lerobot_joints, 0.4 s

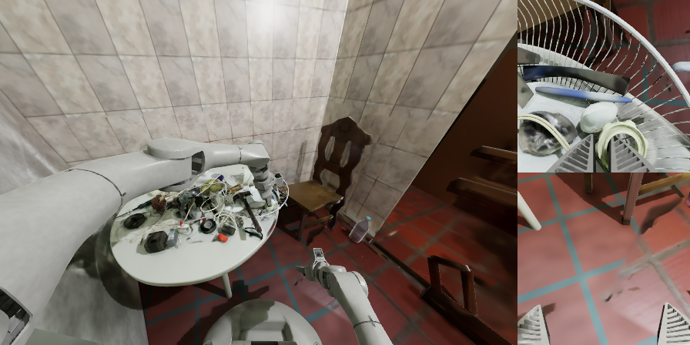R joints -69 -1 1 -102 0 -54 0, 422 -244 -202, 49 -2 -87, -1 -100 2, 119. L joints -33 9 100 -61 -58 57 -19, 649 -28 57, 29 -16 -94, -90 -39 -21, 14. Base. Camera 47 24 650, 84 0 -54, 1 -100 1
{"right_j1.pos": -68.5, "right_j2.pos": -0.9, "right_j3.pos": 0.6, "right_j4.pos": -101.8, "right_j5.pos": 0.4, "right_j6.pos": -53.8, "right_j7.pos": -0.3, "right_grip.pos": 99, "left_j1.pos": -32.8, "left_j2.pos": 9.0, "left_j3.pos": 100.2, "left_j4.pos": -61.0, "left_j5.pos": -57.9, "left_j6.pos": 56.8, "left_j7.pos": -19.0, "left_grip.pos": 11, "forward.pos": 0.0, "left.pos": 0.0, "turn_left.pos": 0.0}

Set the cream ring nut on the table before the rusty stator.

{"right_j1.pos": -68.5, "right_j2.pos": -0.9, "right_j3.pos": 0.6, "right_j4.pos": -101.8, "right_j5.pos": 0.4, "right_j6.pos": -53.8, "right_j7.pos": -0.3, "right_grip.pos": 99, "left_j1.pos": -34.0, "left_j2.pos": 9.9, "left_j3.pos": 99.6, "left_j4.pos": -63.0, "left_j5.pos": -58.7, "left_j6.pos": 58.5, "left_j7.pos": -19.0, "left_grip.pos": 7, "forward.pos": -0.1, "left.pos": 0.0, "turn_left.pos": 0.0}
